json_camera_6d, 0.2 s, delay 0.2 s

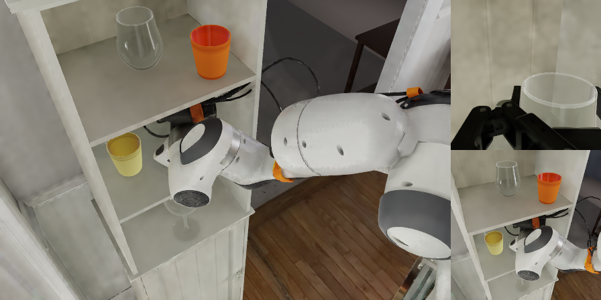R -100 -147 989, -10 -70 70, 99 -8 7, 75. Camera 981, 0 -67 -74
{"arm": {"position": [-0.100, -0.147, 0.989], "rotation": [-0.010, -0.707, -0.707, 0.995, -0.080, 0.066], "gripper": 0.075}}

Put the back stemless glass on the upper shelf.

{"arm": {"position": [-0.086, -0.122, 0.934], "rotation": [-0.002, -0.669, -0.743, 0.988, -0.118, 0.103], "gripper": 0.035}}
